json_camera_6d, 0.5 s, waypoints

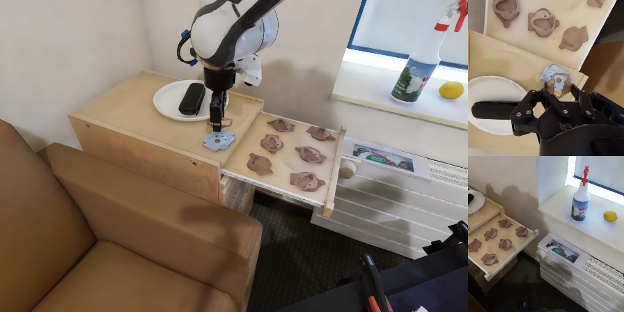R -42 -96 736, -4 75 65, -10 65 -75, 62. Camera 492, 5 -73 -68
{"arm": {"position": [-0.042, -0.096, 0.736], "rotation": [0.994, 0.095, -0.046, -0.097, 0.649, -0.755], "gripper": 0.062}}

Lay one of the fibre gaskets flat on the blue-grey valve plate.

{"arm": {"position": [-0.041, -0.063, 0.765], "rotation": [0.994, 0.095, -0.052, -0.101, 0.650, -0.754], "gripper": 0.045}}
